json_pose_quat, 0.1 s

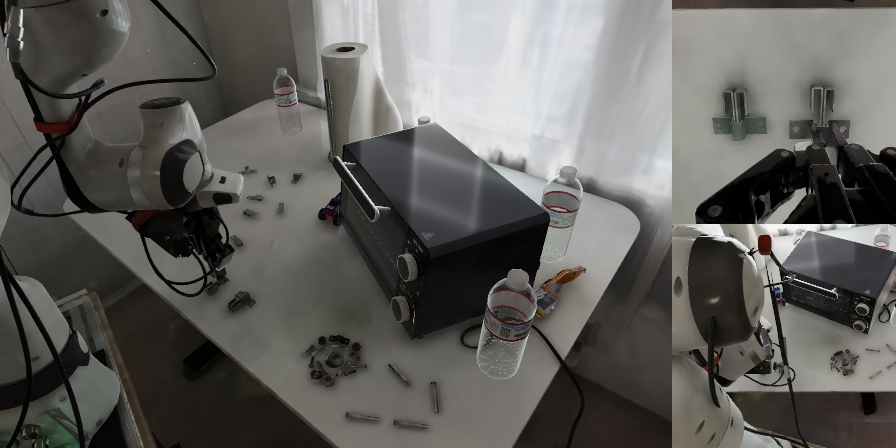R 276 156 41, -2 -1 -100, -29 96 -1, 11. Camera 190 -541 647, 35 70 -62, 86 -51 -9
{"arm": {"position": [0.276, 0.156, 0.041], "rotation": [0.009, 0.146, -0.989, 0.004], "gripper": 0.011}}

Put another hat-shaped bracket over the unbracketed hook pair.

{"arm": {"position": [0.278, 0.161, 0.040], "rotation": [0.004, 0.152, -0.988, -0.001], "gripper": 0.000}}
